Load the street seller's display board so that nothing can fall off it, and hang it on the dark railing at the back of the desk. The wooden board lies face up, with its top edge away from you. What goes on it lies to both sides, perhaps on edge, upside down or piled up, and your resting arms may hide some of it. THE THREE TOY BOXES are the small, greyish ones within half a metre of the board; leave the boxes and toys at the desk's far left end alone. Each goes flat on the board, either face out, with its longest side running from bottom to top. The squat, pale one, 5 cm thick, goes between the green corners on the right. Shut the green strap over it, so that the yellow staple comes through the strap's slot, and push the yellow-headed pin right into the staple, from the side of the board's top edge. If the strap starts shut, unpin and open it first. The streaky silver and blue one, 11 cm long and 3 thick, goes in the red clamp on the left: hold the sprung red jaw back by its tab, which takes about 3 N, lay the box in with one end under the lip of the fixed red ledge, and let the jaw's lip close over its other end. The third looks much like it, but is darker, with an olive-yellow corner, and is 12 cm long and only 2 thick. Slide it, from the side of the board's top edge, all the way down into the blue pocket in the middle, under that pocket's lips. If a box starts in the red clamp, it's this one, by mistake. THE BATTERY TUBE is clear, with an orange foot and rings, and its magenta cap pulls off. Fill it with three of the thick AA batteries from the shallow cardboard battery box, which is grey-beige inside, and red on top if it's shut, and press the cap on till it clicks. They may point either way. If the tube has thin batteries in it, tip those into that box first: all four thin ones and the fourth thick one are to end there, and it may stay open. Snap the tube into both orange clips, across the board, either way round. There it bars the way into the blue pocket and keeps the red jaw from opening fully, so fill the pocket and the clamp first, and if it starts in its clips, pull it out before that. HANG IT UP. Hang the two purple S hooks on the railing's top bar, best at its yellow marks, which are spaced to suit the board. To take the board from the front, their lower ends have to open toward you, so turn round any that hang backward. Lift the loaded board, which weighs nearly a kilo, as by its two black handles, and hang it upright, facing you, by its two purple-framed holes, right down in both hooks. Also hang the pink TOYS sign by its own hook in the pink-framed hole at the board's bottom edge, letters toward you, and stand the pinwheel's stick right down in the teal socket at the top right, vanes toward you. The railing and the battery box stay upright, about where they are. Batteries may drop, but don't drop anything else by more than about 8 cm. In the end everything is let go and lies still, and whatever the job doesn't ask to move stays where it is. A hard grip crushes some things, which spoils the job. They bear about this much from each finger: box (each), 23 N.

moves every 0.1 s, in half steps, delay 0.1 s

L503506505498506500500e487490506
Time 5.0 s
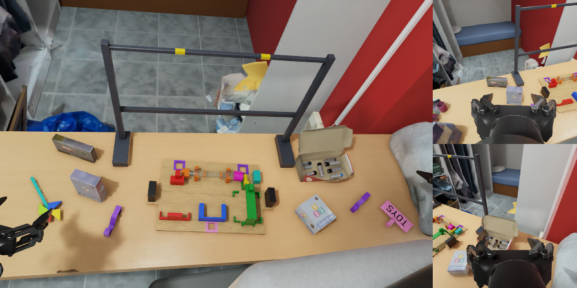C556 R653655352454556569583500556090e675624209 L431656312515558580598501481090e458623177

L512526516496524497500e452466524
L523554521491546495500e414440551
L527582512483556492500e394430576
L527594498481558489500e398436591
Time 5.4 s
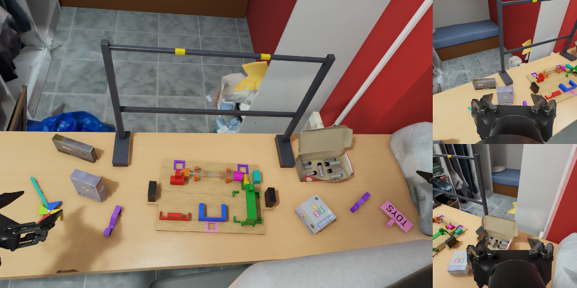C556 R653655352454556569583500556090e675624209 L437662316536561571590498457090e449617183

L520590485481550491500e419452588
L508566483487530494500e451472560
L499530492494510497500e483490524
L497508495
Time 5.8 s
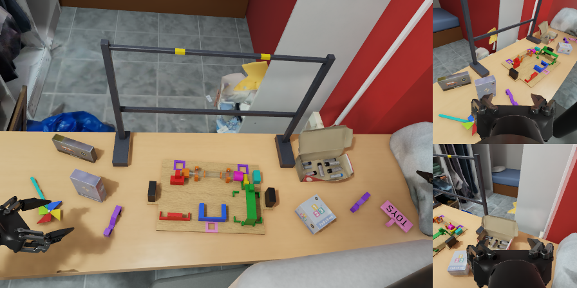C556 R653655352454556569583500556090e675624209 L441677314558564551573489432090e434608197

hold
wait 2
L501508504500506502500e492500511
L512528514501522508500e474498541
L527554524504544515500e453496578
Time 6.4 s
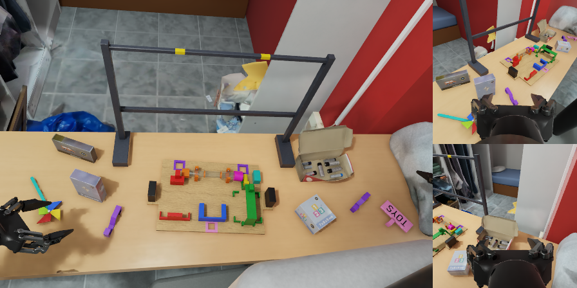C556 R653655352454556569583500556090e675624209 L442679314559565548570490429090e432608201

L537578525503564519500e442496611
L542594520501576520500e442498637
L542598514501582520500e453500649
L536596503499582518500e469504647
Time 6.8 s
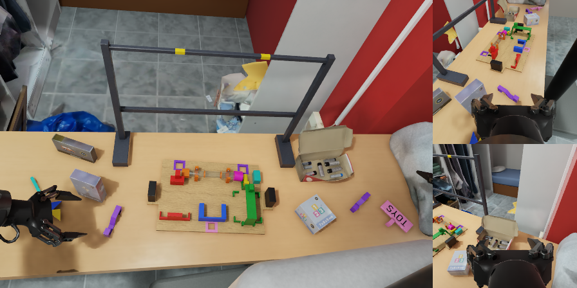C556 R653655352454556569583500556090e675624209 L450695319566573519528500404090e422608224

L527584498500574514500e483510633
L515566496499558510500e493506606
L505538497497536506500e499504566
L500516500498514502500e500504526
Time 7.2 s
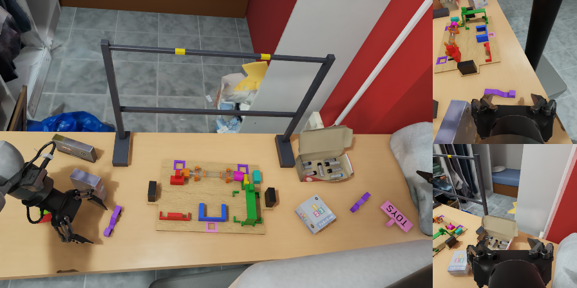C556 R653655352454556569583500556090e675624209 L456711319560579486476500403090e418609248

L496506497
hold
hold
hold
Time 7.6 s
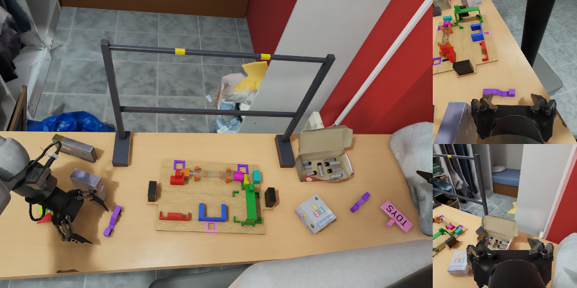C556 R653655352454556569583500556090e675624209 L455711318559579485475500403090e418609251

hold
L502502500502500500460
L504504499500500500460
L506504497500500500460
L504504499500500500472
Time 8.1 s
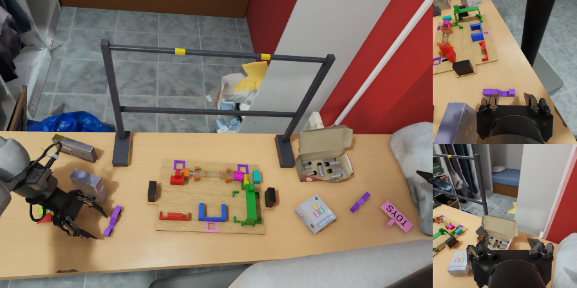C556 R653655352454556569583500556090e675624209 L455712318559579485475500403048e418609251

L504506499500500500483
L504506499500498500493e499488506
L508510497e501488508
L510510497
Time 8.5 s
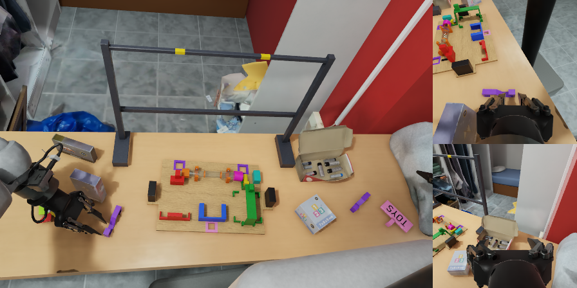C556 R653655352454556569583500556090e675624209 L456713318559579485476500403031e418609252

L510512497
L510514497
L511514495
L510510497
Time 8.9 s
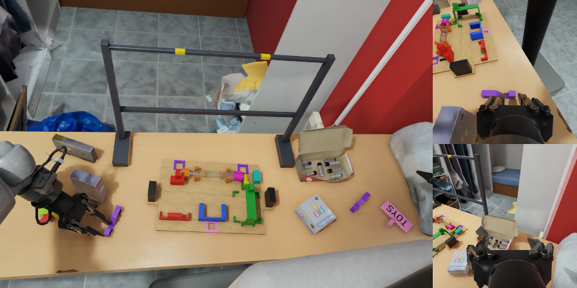C556 R653655352454556569583500556090e675624209 L458715318559579485476500403031e418608252

L506508497500500500481
L505506497500500500481
L502504498500500500482
L502502498500500500491
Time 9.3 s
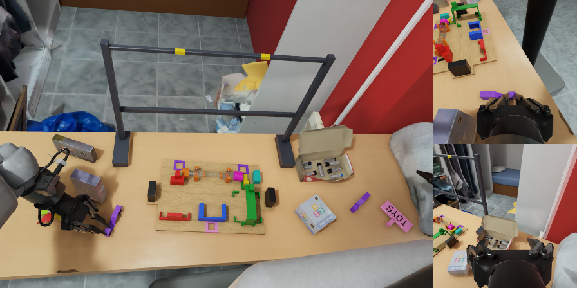C556 R653655352454556569583500556090e675624209 L459716318559579485476500403016e418608253

L502502498500500500492
L502502498500500500492
hold
L500492498
L500480498
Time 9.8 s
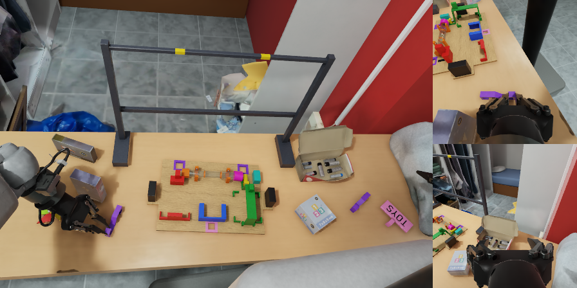C556 R653655352454556569583500556090e675624209 L459716317559579485476500403016e418608252

L498472502
L501468506
L501478506
L501490506
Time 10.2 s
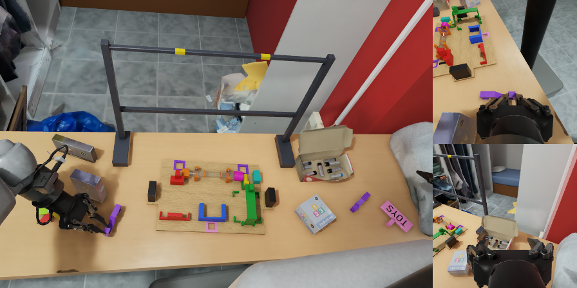C556 R653655352454556569583500556090e675624209 L459712317559579485476500403016e418608250

L500496502
L500496502
L499496504
L499496504
L500496502
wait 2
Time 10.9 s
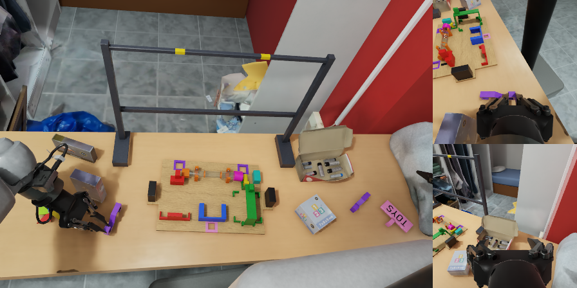C556 R653655352454556569583500556090e675624209 L459711317559579485476500403016e418608250

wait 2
L501498506504500501490e500500498
L505494523514502504490e500500488
L514486544527502506490e499500476
L525472566542504506490e501500462
L533452579553506507490e503500452
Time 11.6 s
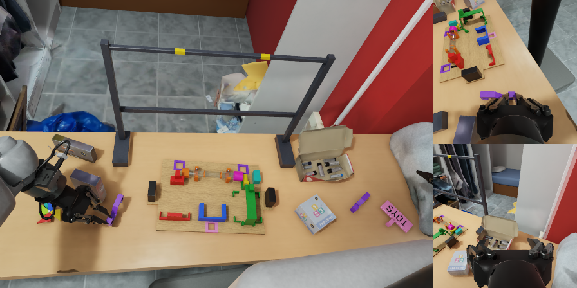C556 R653655352454556569583500556090e675624209 L460709325556583497475514404016e418608246

L544428589561510509490e504500446
L554404588566512507490e506502442
L561384585568514505490e508504443
L565376568566516505490e510504445
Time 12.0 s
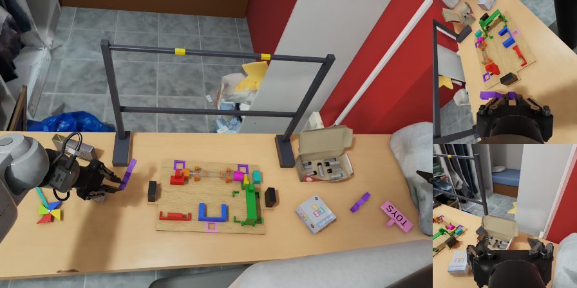C556 R653655352454556569583500556090e675624209 L468693344552580532467553422016e419608235

L570374550562518505490e511506449
L566384531552516505490e510506457
L555410514538514503490e508504469
L535444507524510501490e505502480
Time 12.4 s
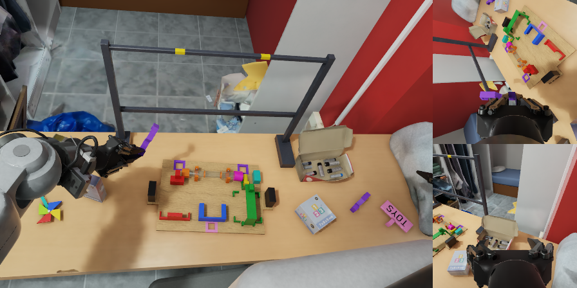C556 R653655352454556569583500556090e675624209 L481666355554561558457579456016e421609225

L516480500508504501490e503502492
L506498497
L502502498
hold
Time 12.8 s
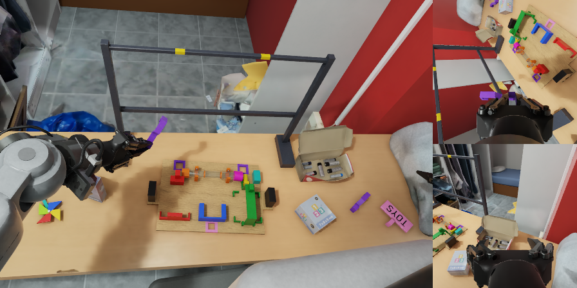C556 R653655352454556569583500556090e675624209 L483663355555560559456580460016e422609224

hold
L503498505503500496490e500500502
L515488522507498491490e496496514
L524474548512494484490e492494527
L535460566519492478490e490494543
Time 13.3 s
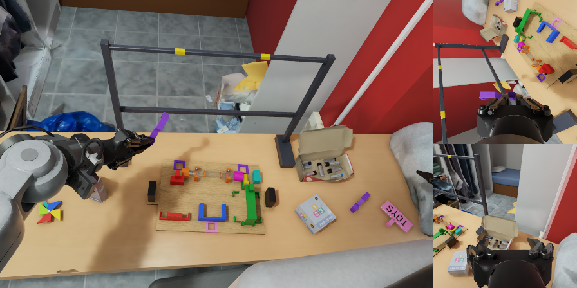C556 R653655352454556569583500556090e675624209 L486660360557552563462585464016e421609227

L538452574524490475490e489494549
L540448576526490473490e490496555
L534442575528488472490e492500559
L529444569530488474490e494504558
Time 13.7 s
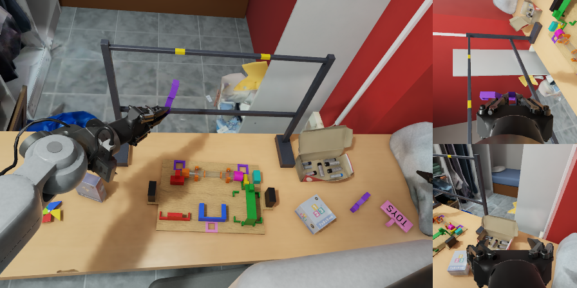C556 R653655352454556569583500556090e675624209 L493649374559529575481596478017e419608235

L523452556527490478490e496506554
L518458543525492481490e498508546
L510468532518494484490e499508536
L508482517511496491490e499506522
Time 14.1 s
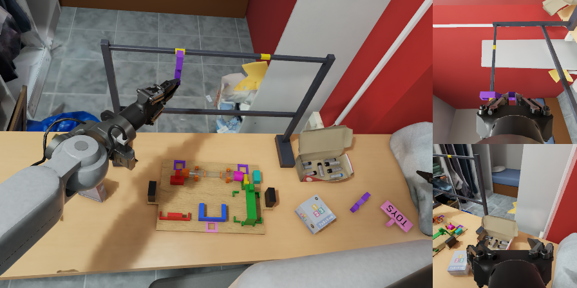C556 R653655352454556569583500556090e675624209 L497638385556504583498600497017e418609245

L501494508e501502508
hold
hold
hold
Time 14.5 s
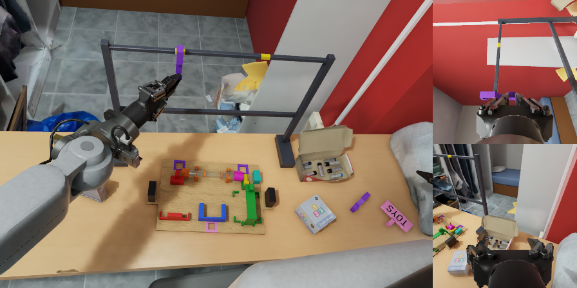C556 R653655352454556569583500556090e675624209 L497636387555500584500600500017e418610248

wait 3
L502502500
L504504501
L501502508
L498502516
L498500516
L498498514e500488516
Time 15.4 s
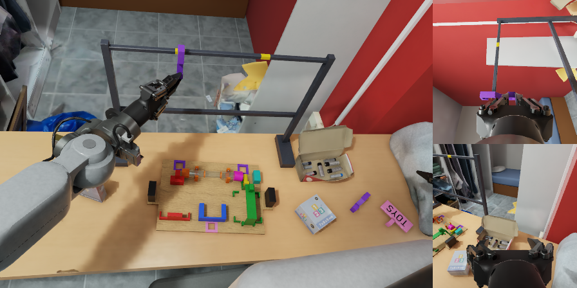C556 R653655352454556569583500556090e675624209 L498637389555500584500600500017e418609250

L498496514e500486516
L496498516
L497498510
L499498508
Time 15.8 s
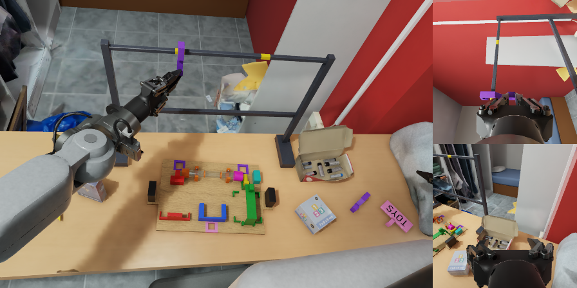C556 R653655352454556569583500556090e675624209 L498637391555500584500600500017e418608253

L499500510
L498500512
L499502508
hold
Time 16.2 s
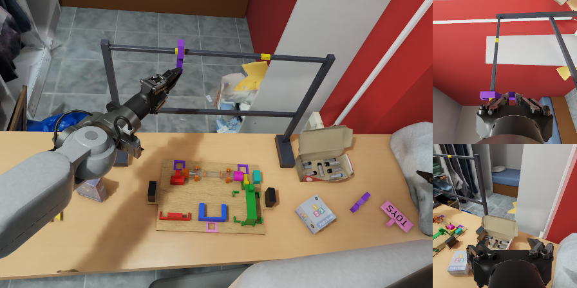C556 R653655352454556569583500556090e675624209 L497637393555500584500600500017e418608254

hold
L500504500
L500508500
L500510500
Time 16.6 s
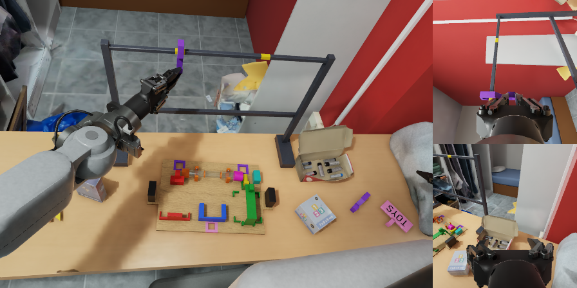C556 R653655352454556569583500556090e675624209 L497638393555500584500600500017e418608255

L500510500
L500506500
L498508502
L498508502
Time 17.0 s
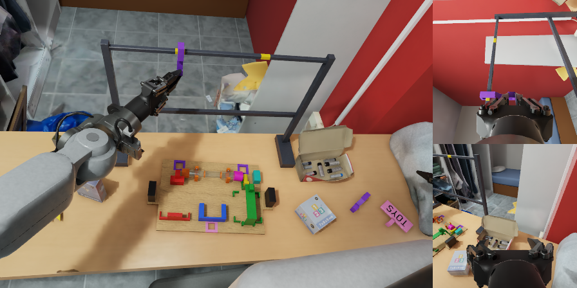C556 R653655352454556569583500556090e675624209 L497639393555500584500600500017e418609255

L498512500
L500510500
L500508500
L500504500
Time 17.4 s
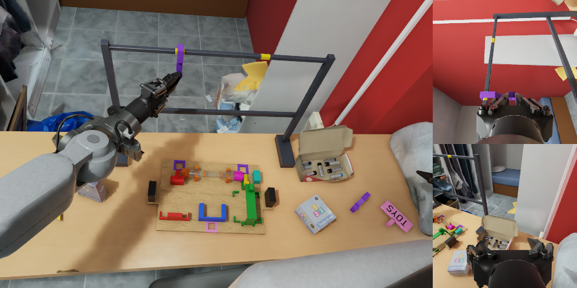C556 R653655352454556569583500556090e675624209 L497641393555500584500600500017e418609256

Le499490504
Le499490504
hold
L500500500498498500514
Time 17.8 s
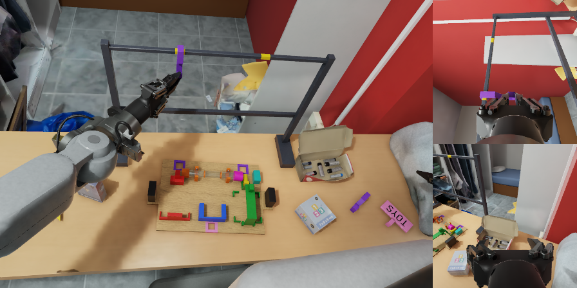C556 R653655352454556569583500556090e675624209 L497641393555500584500600500017e418608256

L500500500498498500509
L500498500500500500506
hold
hold
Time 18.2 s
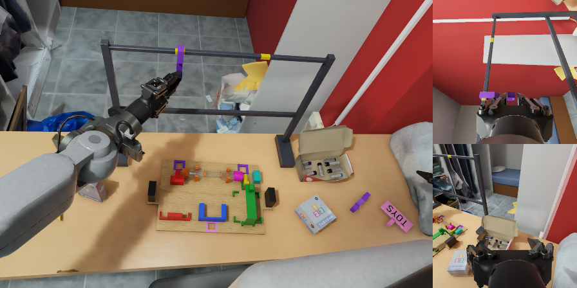C556 R653655352454556569583500556090e675624209 L497641393554500584500600500025e418608256

hold
L497500495
L495500491
L495500489
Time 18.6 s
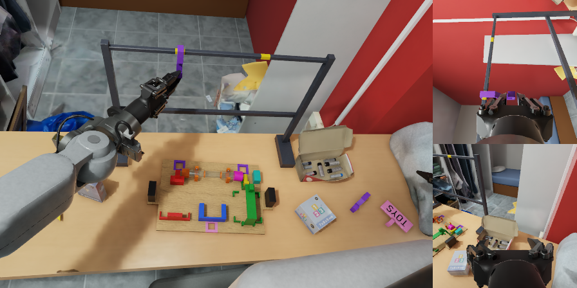C556 R653655352454556569583500556090e675624209 L497641393554500584500600500025e418608256

L497498490
L495498491
L495498491
L497500494
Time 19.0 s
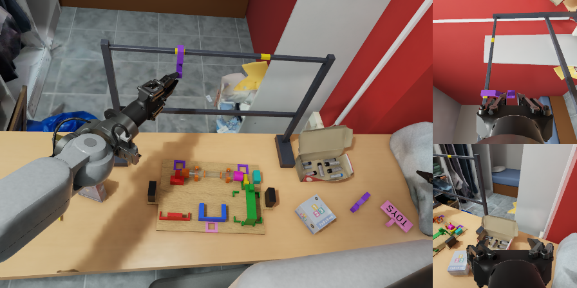C556 R653655352454556569583500556090e675624209 L495641391554500584500600500025e418608253

L499498494500500500509
L497498492500500500509
L497498492500500500506
L497498492
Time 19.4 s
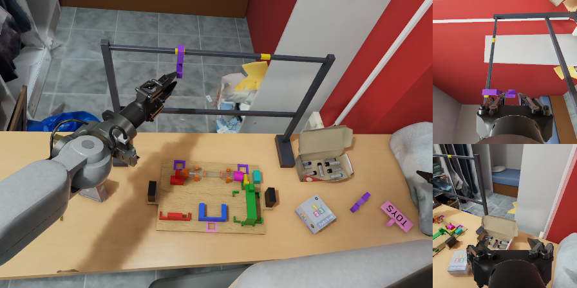C556 R653655352454556569583500556090e675624209 L495641390554500584500600500033e418608251

L497498490
L495498489
L497498492
L499500496
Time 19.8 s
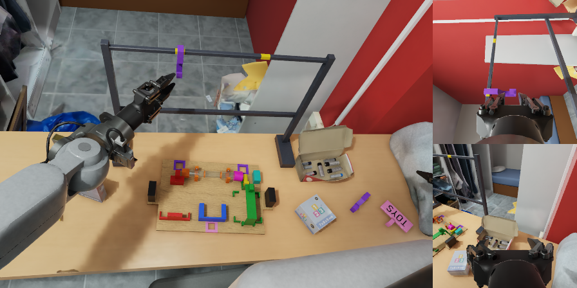C556 R653655352454556569583500556090e675624209 L494640388554500584501600500033e418608250

hold
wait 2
R492538503494496497500e511478506
R470624498485490492500e531430521
R449694473475486490500e545394539
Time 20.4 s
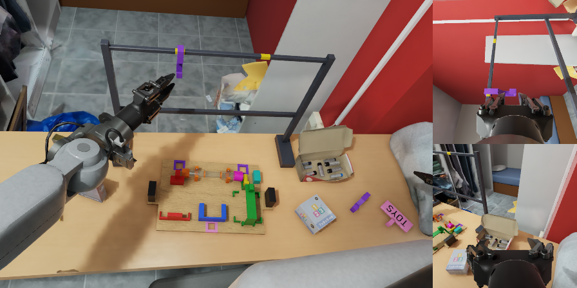C556 R652660353454557568582499557090e676621210 L494640388554500584500600500033e418608249

R448674450474488496500e539410540
R469590461484494500500e519456523
R492526485492498499500
R498502498
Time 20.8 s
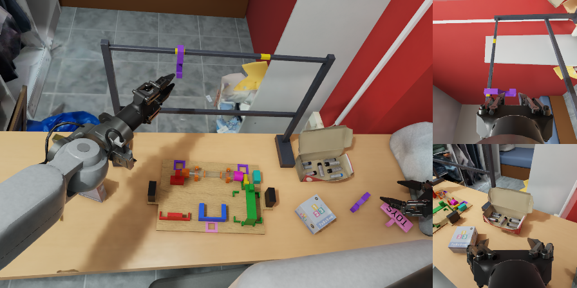C556 R645685348452566558579504561090e682607215 L494640388554500584500600500033e418608249

hold
hold
R492534499500498498500e510496516
R479604493499492492500e531488551
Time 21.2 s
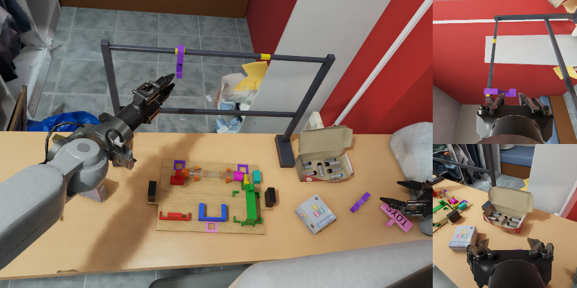C556 R645686348453567558579503561090e683607217 L494640388554500584500600500033e418608249

R463660473493488489500e545484579
R459638460491488493500e538486572
R474568470494492499500e519494537
R491520489
